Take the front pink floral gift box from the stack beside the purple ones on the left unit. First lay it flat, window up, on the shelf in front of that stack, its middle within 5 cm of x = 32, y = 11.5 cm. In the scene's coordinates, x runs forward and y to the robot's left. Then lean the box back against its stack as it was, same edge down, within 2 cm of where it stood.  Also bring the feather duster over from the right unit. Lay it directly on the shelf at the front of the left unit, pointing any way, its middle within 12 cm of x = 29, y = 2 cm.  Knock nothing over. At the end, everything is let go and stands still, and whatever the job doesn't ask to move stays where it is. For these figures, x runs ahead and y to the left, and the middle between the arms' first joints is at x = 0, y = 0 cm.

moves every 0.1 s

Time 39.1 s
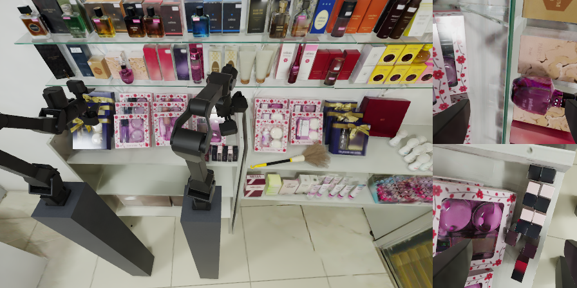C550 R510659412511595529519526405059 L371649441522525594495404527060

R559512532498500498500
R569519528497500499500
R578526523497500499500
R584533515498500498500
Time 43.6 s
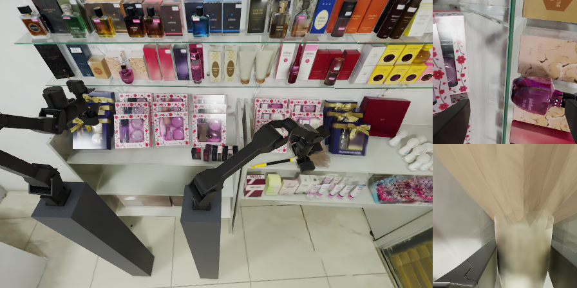C550 R600727412513597522518520404026 L371649441522525594495404527060

R499499499
R500496498
R499491498
R499488499
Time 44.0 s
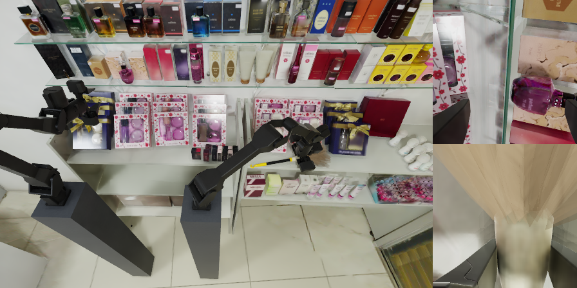C550 R599725412513597522517520404026 L371649441522525594495404527060

R499487498
R499488498
R500490498
R500492499
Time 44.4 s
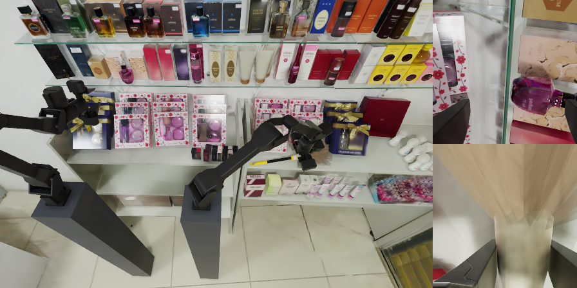C550 R599720411513597522517520403026 L371649441522525594495404527060

R500495500
R499498501
hold
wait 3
R501490500
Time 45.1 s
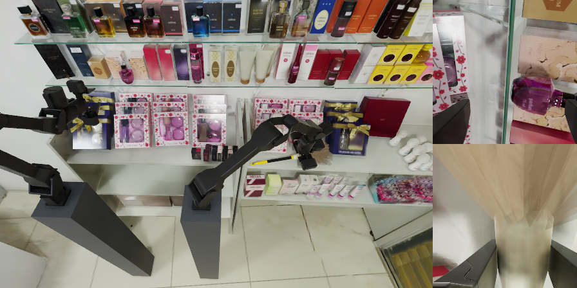C550 R599719411513597522517520403026 L371649441522525594495404527060

R502466497
R501437494
R497416491
R491412487
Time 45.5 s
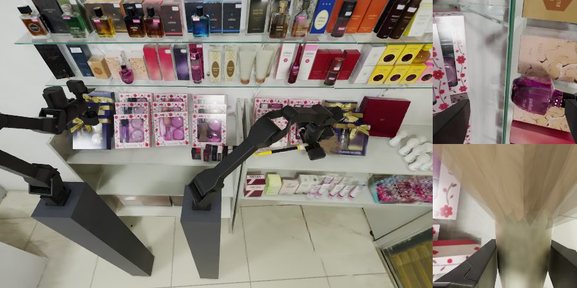C550 R600694408513597522517520403026 L371649441522525594495404527060

R487424487
R489452490
R495480495
R499497499
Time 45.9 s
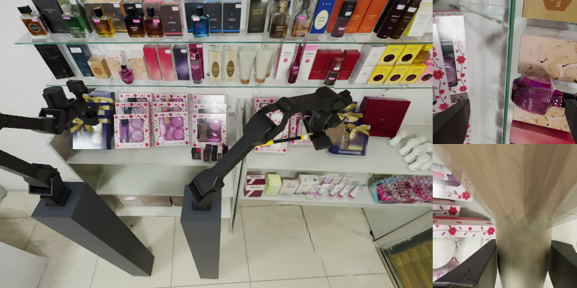C550 R597676406513597522517520403026 L371649441522525594495404527060

hold
hold
hold
R496500503
R487497511500500501490
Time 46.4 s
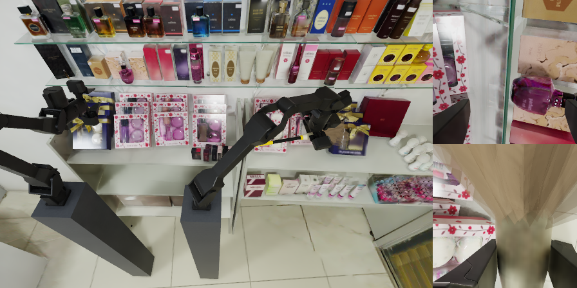C550 R596676406513597522517520403026 L371649441522525594495404527060

R474493521499501502490
R461489530
R448487534499502502490
R437486536499503502490
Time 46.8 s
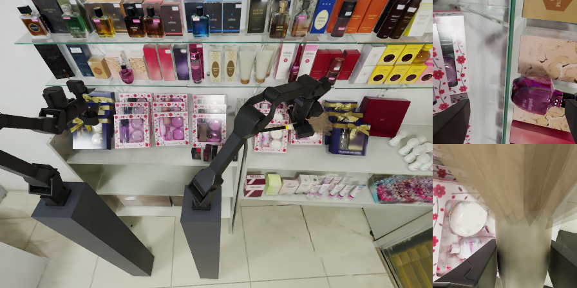C550 R579672418511597520516518403026 L371649441522525594495404527060

R426485534499503502490
R416486529499502501490
R411487521499502501490
R408488513499503501490
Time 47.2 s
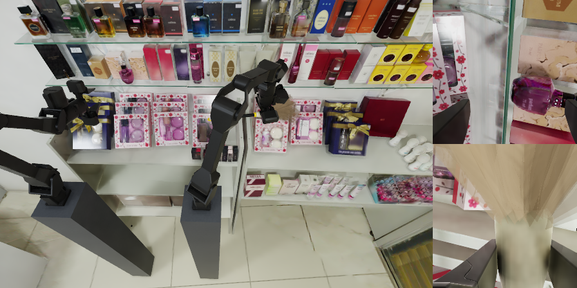C550 R545666429511598518513516402026 L371649441522525594495404527060

R409491503500504500490
R412493493500503500490
R417497484501503500490
R426499477502503499490
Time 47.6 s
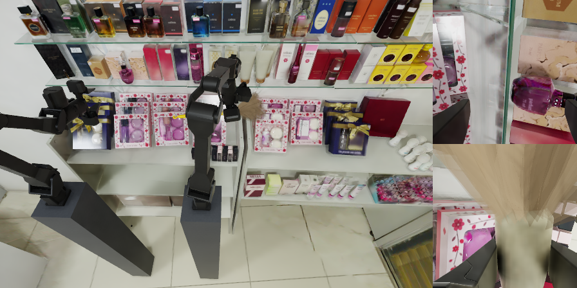C550 R510662425513598518509516402026 L371649441522525594495404527060

R435502472502503499490
R445504470502503500490
R455505470502502500490
R464506472502502500490
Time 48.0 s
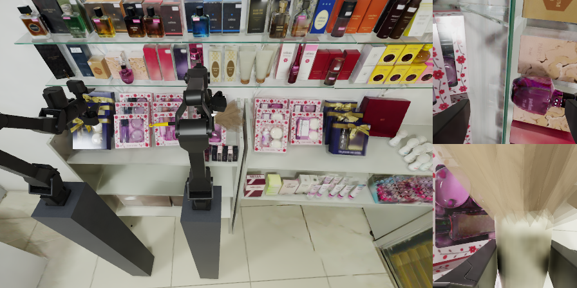C550 R489663413516597520507519402026 L371649441522525594495404527060

R474505476
R483504482502502500490
R490503490
R496502496
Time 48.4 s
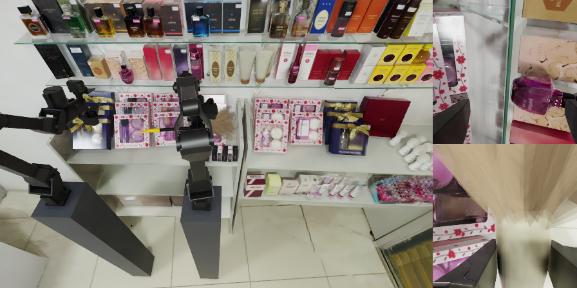C550 R483665407517596522505521402026 L371649441522525594495404527060

hold
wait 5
R497501502
R488506507
R474513513499502501490
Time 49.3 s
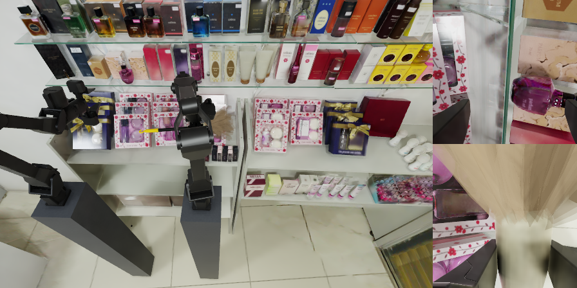C550 R480666409517596522505521402026 L371649441522525594495404527060

R461520518499503502490
R450527519499504502490
R441534516499504501490
R435539509499505500490
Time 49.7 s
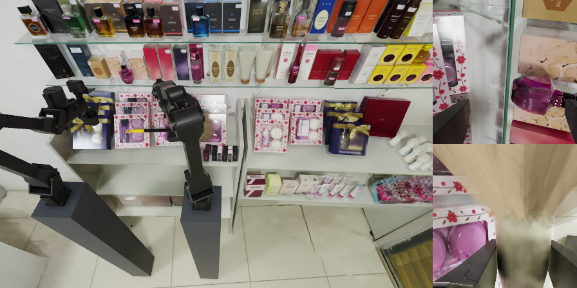C550 R459678415517597520499520402026 L371649441522525594495404527060

R432543501499505500490
R434545495500504500490
R441543489501504499490
R452539485501503499490
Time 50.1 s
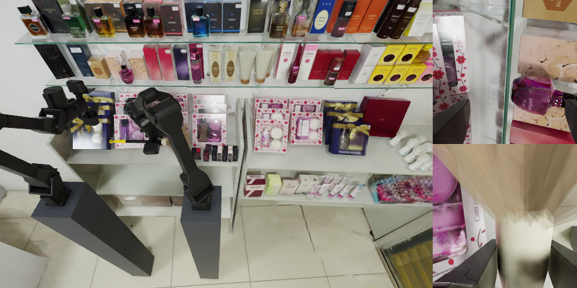C550 R435696412520596519494521402026 L371649441522525594495404527060

R464530486501502499490
R478519490
R491507497
R498501500
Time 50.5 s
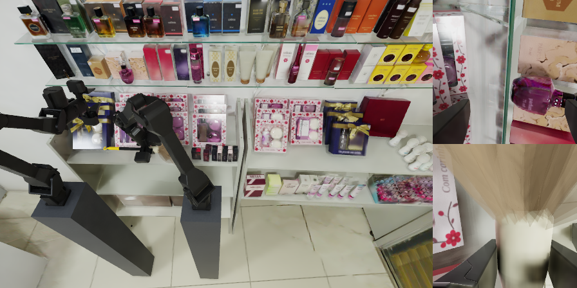C550 R428702408521596520493522403026 L371649441522525594495404527060

hold
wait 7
R499502501
R500505501
R500509502
